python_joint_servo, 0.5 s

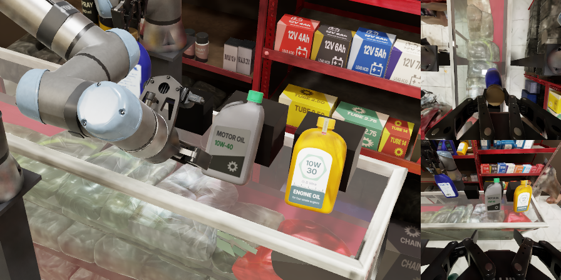R joints -88 -89 -117 -62 132 -88, 451 -327 229, 0 67 -74, 100 0 0, 87. L joints -137 -65 -128 -75 85 131, 98 53 212, -4 -9 -100, -3 100 -9, 43. Camera 838 -1043 894, -33 72 -61, 90 44 3
right.servo_j([-1.534, -1.561, -2.046, -1.075, 2.304, -1.529])
right.gripper.move(0.087)
left.servo_j([-2.393, -1.137, -2.229, -1.309, 1.483, 2.288])
left.gripper.move(0.043)

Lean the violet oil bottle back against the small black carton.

left.servo_j([-2.281, -1.123, -2.239, -1.268, 1.374, 1.643])
left.gripper.move(0.003)
